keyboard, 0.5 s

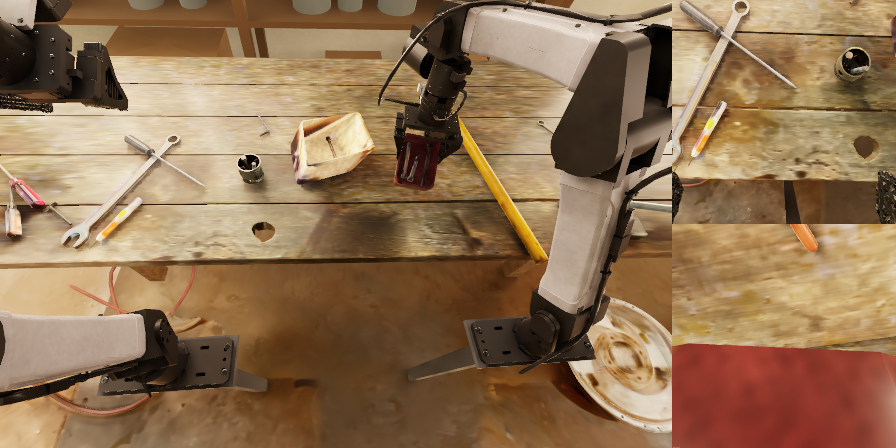R 185 453 440, -5 99 -13, 98 2 -18, 79. L -313 248 323, -1 89 46, 100 -1 5, 94. Camera 560, 2 86 51, 100 -3 0

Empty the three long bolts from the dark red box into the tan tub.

R> a48 r22 w35 i11 q8 l1 x41
